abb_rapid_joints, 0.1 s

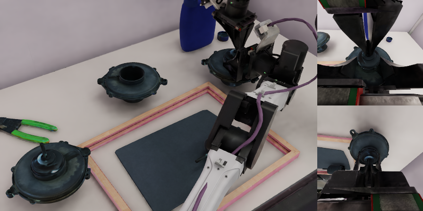R joints 10 131 131 -84 1 -1, 423 -230 134, 12 1 -99, 18 -98 1, 8. L joints -66 166 141 22 -67 -3, 420 -231 91, 100 4 -3, 4 -100 0, 73. Camera -191 418 705, 62 -39 -68, -53 -85 0
T_ROB_R: MoveAbsJ [10.0,130.8,130.9,-83.9,0.6,-0.8], vmax, fine, tool0;
T_ROB_R: g_MoveTo 7.8;
T_ROB_L: MoveAbsJ [-66.0,166.3,141.0,22.3,-67.2,-3.4], vmax, fine, tool0;
T_ROB_L: g_MoveTo 73.2;

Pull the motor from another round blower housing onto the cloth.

T_ROB_R: MoveAbsJ [10.0,127.5,133.0,-85.3,0.5,-0.7], vmax, fine, tool0;
T_ROB_R: g_MoveTo 0.0;
T_ROB_L: MoveAbsJ [-66.0,167.5,139.6,19.5,-66.9,-3.4], vmax, fine, tool0;
T_ROB_L: g_MoveTo 58.0;
